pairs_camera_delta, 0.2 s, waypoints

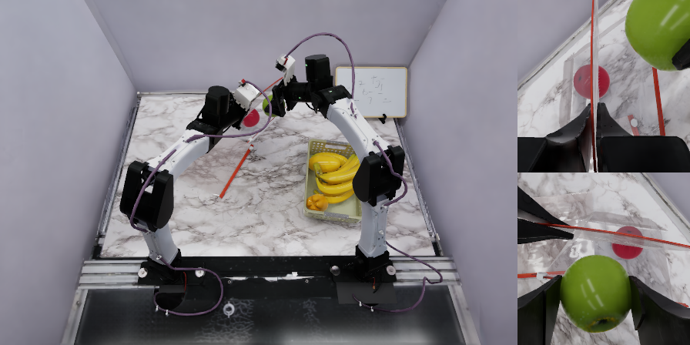R 45 -235 933, -82 -16 55, 48 -72 50, 69. L -49 -208 964, 53 -49 69, 73 67 -9, 2. Camera 951, 1 -49 -87

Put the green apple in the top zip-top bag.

R: position x=-23 y=-3 z=+31 rotation rx=+0.2 ry=-0.6 rz=+5.4 grip=-14 | L: position x=+0 y=+0 z=+0 grip=-2
